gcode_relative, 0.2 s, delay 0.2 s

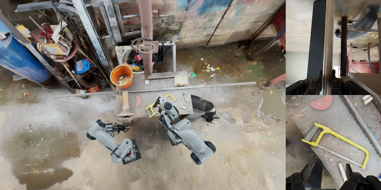R 278 -224 328, 22 2 -98, 62 -77 13, 72. L 241 210 -150, -26 -92 -31, 97 -26 -2, 18. Camera 4 -6 1889, 29 -5 -96, -34 -94 -6

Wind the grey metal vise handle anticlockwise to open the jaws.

T1 G91 G1 X-7.5 Y17.0 Z-8.9 A-1.2 B1.9 C4.9 S67.3
T2 G91 G1 X-6.0 Y-22.7 Z9.3 A-4.4 B1.2 C0.1 S0.3
